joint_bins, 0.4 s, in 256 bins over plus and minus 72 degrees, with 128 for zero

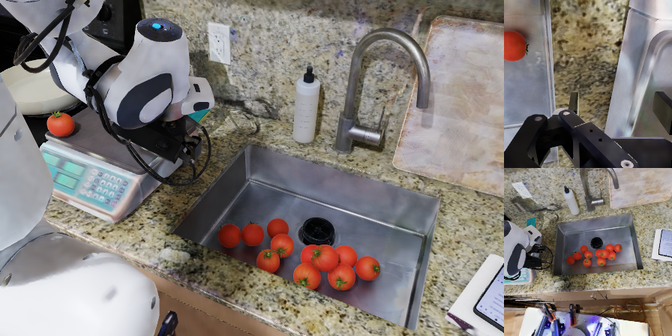R joints 7 -4 23 -152 34 164 -8, 428 230 268, 20 25 -95, -14 97 22, 73. Camera -92 -307 825, 66 41 -63, 53 -85 0

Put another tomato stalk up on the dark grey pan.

115 135 118 125 128 135 140 210
